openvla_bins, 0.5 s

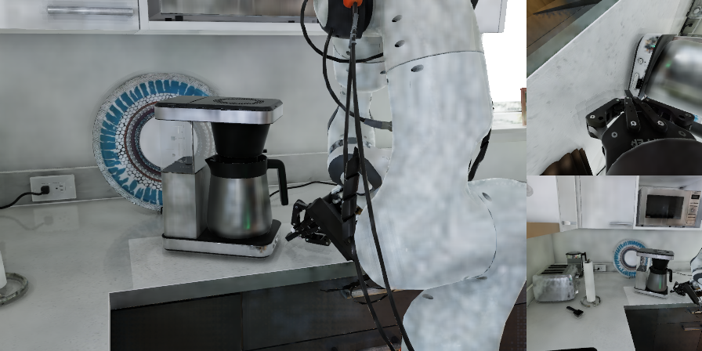R 67 144 1198, -65 48 59, -64 -76 -9, 0. Camera 464, 0 -97 -25

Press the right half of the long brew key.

164 88 75 128 128 128 156
